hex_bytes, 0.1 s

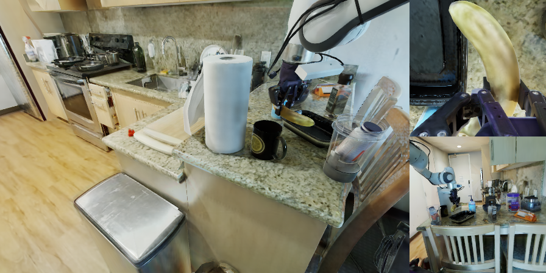R 262 282 626, -2 100 7, -93 1 -37, 33. Camera 381, -1 52 85, 100 2 0

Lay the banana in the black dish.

8327558237FE81E7D8A07
